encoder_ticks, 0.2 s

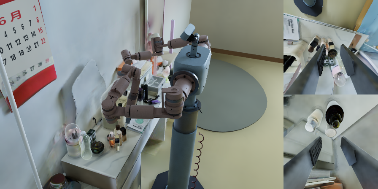R joints -20 91 24 -51 33 98 -86, 583 -243 143, 28 -35 -90, 78 63 0, 42. L joints 4 75 -14 -110 96 -115 -106, 309 286 255, 13 20 -97, -24 96 17, 31. Camera -254 1454 1335, 31 -77 -56, -93 -37 0
1824,3087,2321,1472,2425,3163,1074,42,2090,2902,1891,791,3137,734,841,31

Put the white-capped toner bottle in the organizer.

1818,3085,2317,1466,2421,3157,1083,42,2090,2902,1891,791,3137,734,841,29
